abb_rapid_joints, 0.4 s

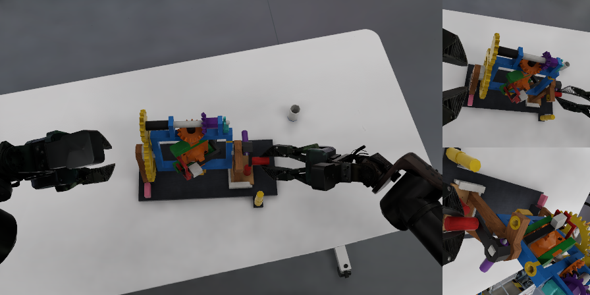R joints -20 -56 37 -85 -9 -21 38, 484 -192 101, 40 76 -51, 86 -12 50, 19. L joints -78 60 -61 -128 25 60 -58, 472 127 316, 29 -45 -85, -95 -3 -31, 29. Camera 149 -28 1099, 36 -7 -93, -18 -98 0
T_ROB_R: MoveAbsJ [-19.6,-56.3,37.1,-85.2,-8.6,-20.9,38.2], vmax, fine, tool0;
T_ROB_R: g_MoveTo 18.8;
T_ROB_L: MoveAbsJ [-77.7,59.6,-61.5,-128.3,24.6,59.6,-57.6], vmax, fine, tool0;
T_ROB_L: g_MoveTo 28.7;

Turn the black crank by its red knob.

T_ROB_R: MoveAbsJ [-17.1,-59.0,36.5,-89.7,-9.6,-19.6,36.4], vmax, fine, tool0;
T_ROB_R: g_MoveTo 4.7;
T_ROB_L: g_MoveTo 30.1;
